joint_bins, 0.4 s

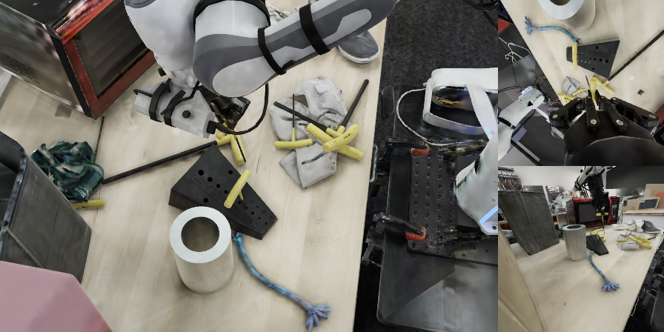R joints -1 13 12 -103 -6 100 121, 538 80 186, -25 -10 -96, 92 -34 -21, 13. Camera 393 650 1026, 9 -50 -86, -98 -18 -1

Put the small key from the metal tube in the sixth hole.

141 127 131 116 125 148 148 0
